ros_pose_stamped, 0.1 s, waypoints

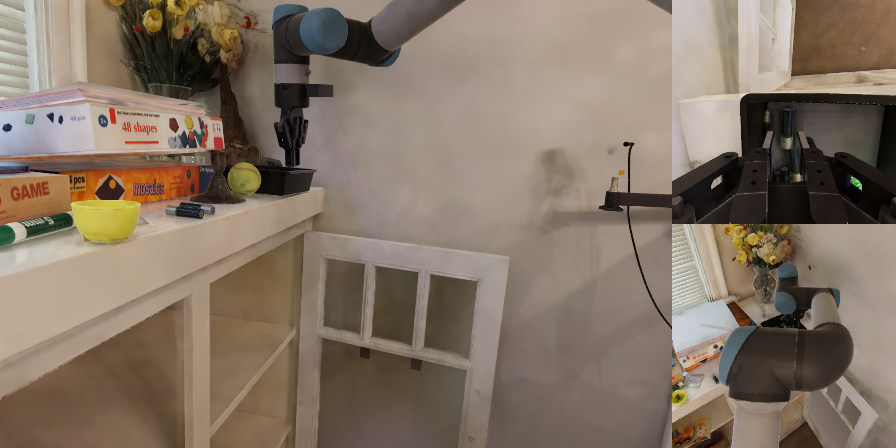R 541 -639 76, -5 -12 -99, 32 94 -13, 20. Camera 458 325 103, -2 -98 -18, -100 1 6
pose: {position: {x: 0.5407, y: -0.6387, z: 0.0763}, orientation: {x: -0.164, y: -0.984, z: 0.065, w: 0.013}}
gripper: {position: 0.0199}

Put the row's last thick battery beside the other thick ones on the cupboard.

pose: {position: {x: 0.5406, y: -0.6406, z: 0.0490}, orientation: {x: -0.163, y: -0.984, z: 0.066, w: 0.012}}
gripper: {position: 0.0200}
